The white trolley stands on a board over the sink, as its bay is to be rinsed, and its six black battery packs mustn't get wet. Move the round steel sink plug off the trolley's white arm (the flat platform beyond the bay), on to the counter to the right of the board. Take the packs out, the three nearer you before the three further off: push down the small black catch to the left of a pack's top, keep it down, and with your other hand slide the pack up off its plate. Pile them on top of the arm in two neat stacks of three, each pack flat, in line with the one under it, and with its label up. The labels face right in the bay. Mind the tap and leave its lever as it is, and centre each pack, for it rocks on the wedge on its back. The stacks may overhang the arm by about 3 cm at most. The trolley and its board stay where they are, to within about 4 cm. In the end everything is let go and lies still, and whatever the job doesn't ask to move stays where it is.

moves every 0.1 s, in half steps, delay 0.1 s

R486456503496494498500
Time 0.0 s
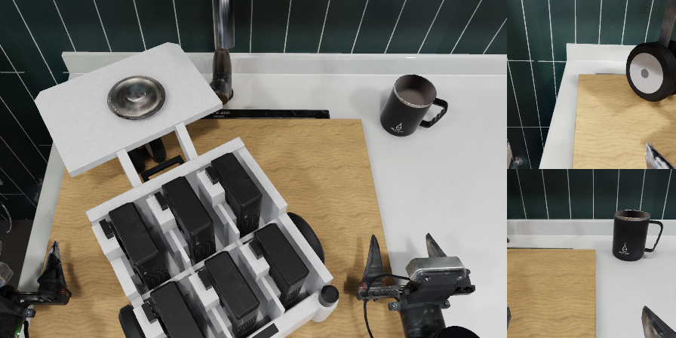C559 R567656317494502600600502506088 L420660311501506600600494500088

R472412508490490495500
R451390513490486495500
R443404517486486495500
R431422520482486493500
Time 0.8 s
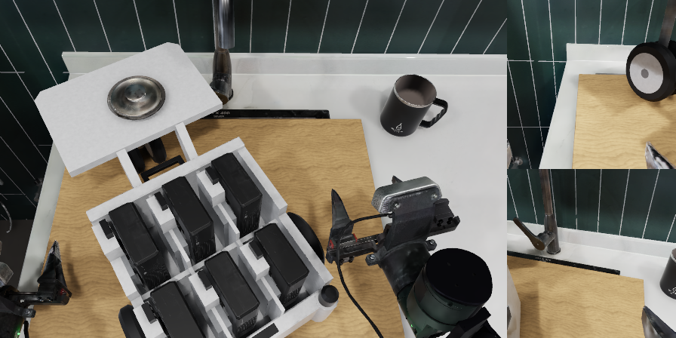C559 R540624324473521594596497528088 L420660311501506600600494500088

R431476520488492497466
R437480519490494497480
R461482512494496500500
R459490512496496500500
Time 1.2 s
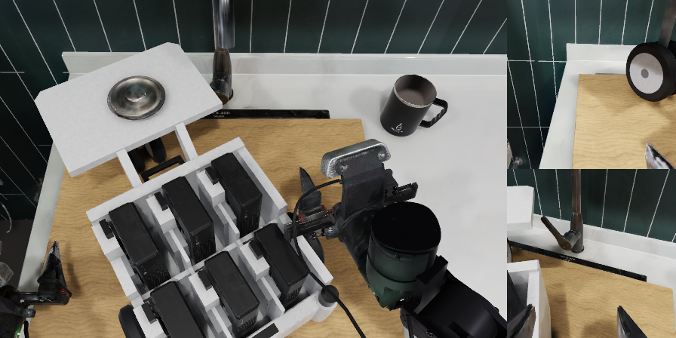C559 R527620328468529590594497534055 L420660311501506600600494500088

R445490517494496498500
R431490520492494498500
R455490514
R455492514496496500500
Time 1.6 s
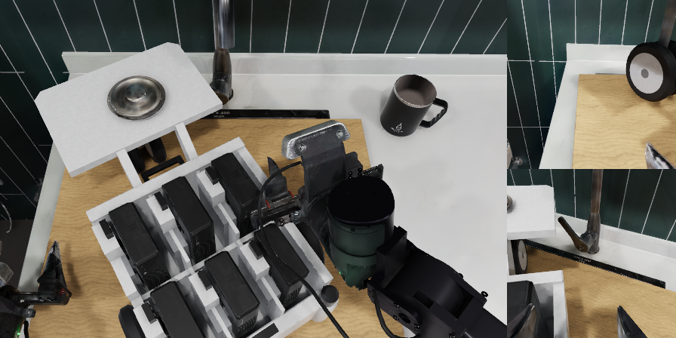C559 R516620331465533588592496538055 L420660311501506600600494500088

R443488517494494500500
R431490520492492500500
R453494511494496500500
R451494511494496500500
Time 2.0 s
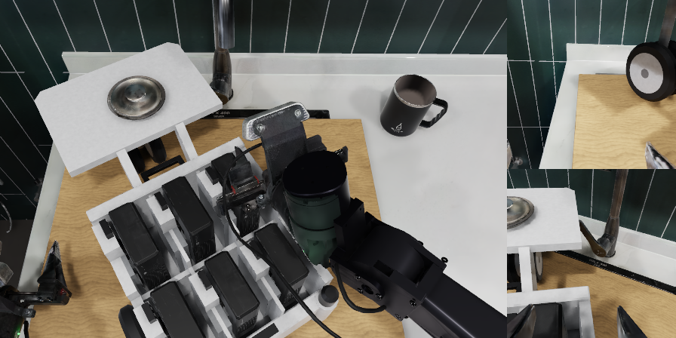C559 R505619335462538585591496542055 L420660311501506600600494500088

R441490517494494500500
R431490520494492500500
R451494511494494500500
R451494509494494500500
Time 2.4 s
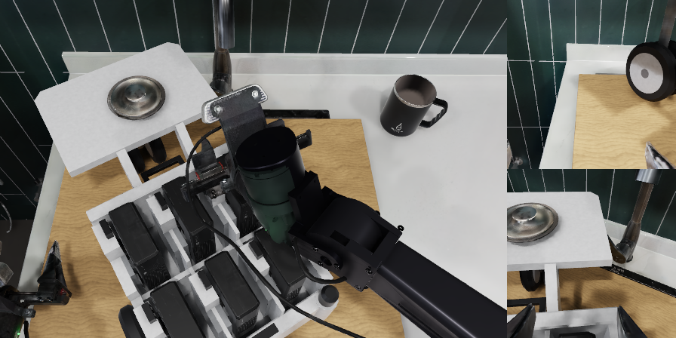C559 R493618338459541581589497546055 L420660311501506600600494500088

R441490515494494500500
R431492516492492498500
R451496511494494498500
R462496508494496500500
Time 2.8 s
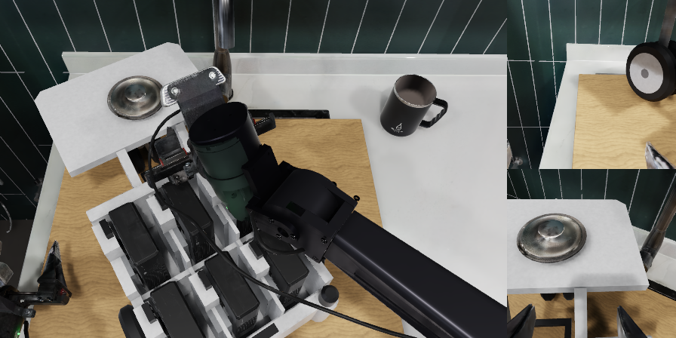C559 R481618341456545578586497550055 L420660311501506600600494500088

R464492508494496500500
R464494506496496500500
R472498504496496500500
R478496503
